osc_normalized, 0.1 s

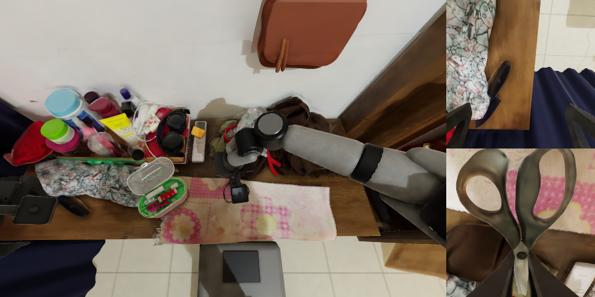R 413 71 81, 0 0 -100, -13 99 0, 13. L 268 493 228, -1 2 -100, -100 -2 1, 89. Camera 230 101 630, 43 0 -90, 0 -100 0

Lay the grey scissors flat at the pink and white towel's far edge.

[0.003, 0.084, -0.084, -0.001, 0.004, 0.016, 1.00, 0.000, 0.000, 0.000, 0.000, 0.000, 0.000, -0.97]
